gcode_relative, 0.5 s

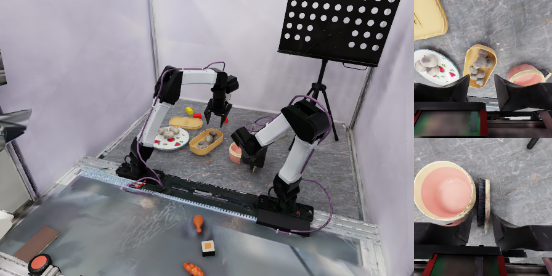R 219 -147 28, 77 -7 -63, -9 -100 1, 51. L 354 78 111, 23 10 -97, -1 -99 -11, 61. Camera -778 -256 817, 79 26 -56, 32 -95 0

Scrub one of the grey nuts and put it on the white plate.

T1 G91 G1 X0.4 Y-0.2 Z1.0 A0.1 B-0.1 C0.0 S49.9
T2 G91 G1 X0.0 Y0.0 Z0.0 A0.0 B0.0 C0.0 S61.0
